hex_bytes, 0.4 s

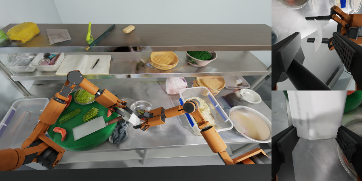R 20 697 367, -69 71 14, 20 0 98, 53. L -33 617 379, 70 70 -13, 69 -71 -14, 52. Base. Camera 853, 2 75 67, 100 -2 0

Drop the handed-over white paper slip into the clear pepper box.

8218157FD7FF81F7D96B27E98009C27FE7FD7FB446800800800
